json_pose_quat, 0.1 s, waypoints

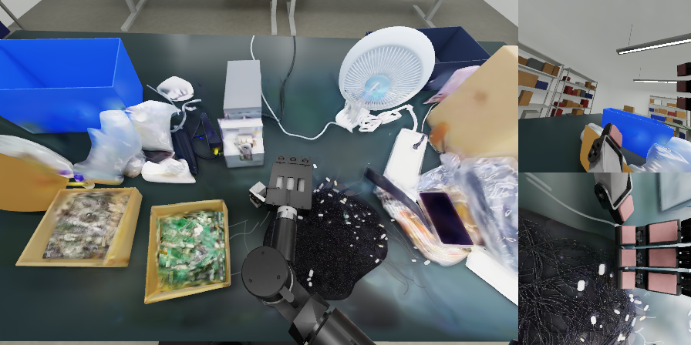R 533 -154 12, 62 60 -51, 49 -80 -33, 10, tips -19 94 158, -32 98 129, -35 119 106, -36 141 85. L 353 487 260, 80 2 -60, -60 2 -80, 122, tips -34 -91 164, 69 -223 214, 66 -250 189, 61 -267 155. Camera 278 -90 586, 49 -2 -87, 0 -100 2
{"right": {"position": [0.533, -0.154, 0.012], "rotation": [0.272, -0.855, -0.158, -0.413], "gripper": 0.010, "thumb": [-0.019, 0.094, 0.158], "index": [-0.032, 0.098, 0.129], "middle": [-0.035, 0.119, 0.106], "ring": [-0.036, 0.141, 0.085]}, "left": {"position": [0.353, 0.487, 0.260], "rotation": [0.329, -0.628, 0.635, -0.306], "gripper": 0.122, "thumb": [-0.034, -0.091, 0.164], "index": [0.069, -0.223, 0.214], "middle": [0.066, -0.250, 0.189], "ring": [0.061, -0.267, 0.155]}}

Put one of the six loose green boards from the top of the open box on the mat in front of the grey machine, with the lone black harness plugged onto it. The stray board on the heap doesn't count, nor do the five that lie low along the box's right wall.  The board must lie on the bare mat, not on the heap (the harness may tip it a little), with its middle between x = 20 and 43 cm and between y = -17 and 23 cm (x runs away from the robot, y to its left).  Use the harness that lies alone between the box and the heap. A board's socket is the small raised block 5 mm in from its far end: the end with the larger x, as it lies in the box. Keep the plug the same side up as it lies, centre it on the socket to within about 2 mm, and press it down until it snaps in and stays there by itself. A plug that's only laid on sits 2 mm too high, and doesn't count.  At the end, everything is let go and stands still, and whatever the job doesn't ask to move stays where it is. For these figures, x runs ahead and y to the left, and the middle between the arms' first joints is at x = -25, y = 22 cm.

{"right": {"position": [0.532, -0.150, 0.015], "rotation": [0.274, -0.854, -0.161, -0.412], "gripper": 0.009, "thumb": [-0.020, 0.094, 0.158], "middle": [-0.034, 0.119, 0.106], "ring": [-0.036, 0.142, 0.085]}}
